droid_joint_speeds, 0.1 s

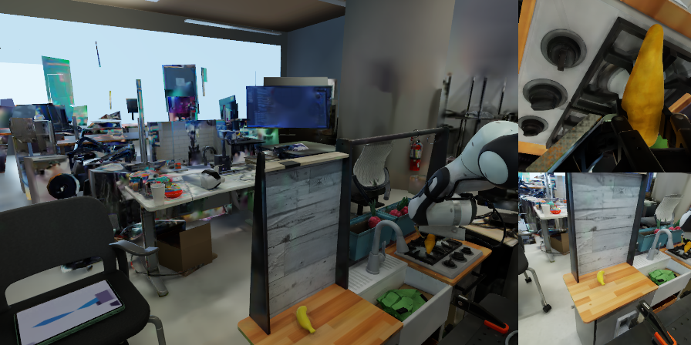R joints -26 77 -18 -66 21 166 15, 627 -532 90, 25 -36 -90, 86 51 3, 27. Camera 115 603 636, 81 -53 -25, -54 -84 0

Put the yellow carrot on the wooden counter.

[-0.02, -0.50, 0.17, -0.78, 0.00, 0.29, -0.30, 1.00]
